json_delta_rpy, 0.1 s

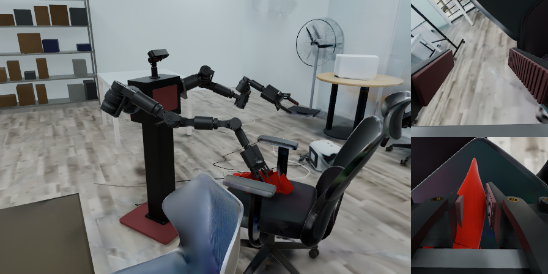R 798 -112 606, 61 -6 -79, -43 -87 -26, 21. L 740 365 907, 91 3 -41, -21 -83 -52, 70. Camera 1330 -1475 1393, -53 78 -34, 83 56 0

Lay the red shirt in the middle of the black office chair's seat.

{"right": {"position": {"x": -0.8, "y": 0.0, "z": -1.4}, "grip": 0.00}, "left": {"grip": 0.82}}
